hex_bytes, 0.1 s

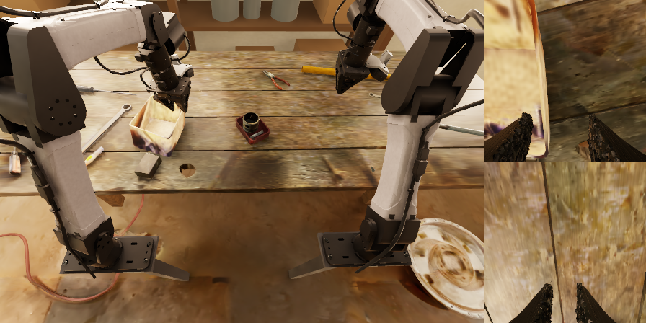R 309 417 536, 0 100 0, -8 0 -100, 18. L -185 439 470, 5 100 7, 97 -4 -25, 41. Camera 555, 1 84 54, 100 -1 0

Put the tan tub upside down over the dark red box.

800800800800800800CE37EF7E47FE8117D77EB9E8
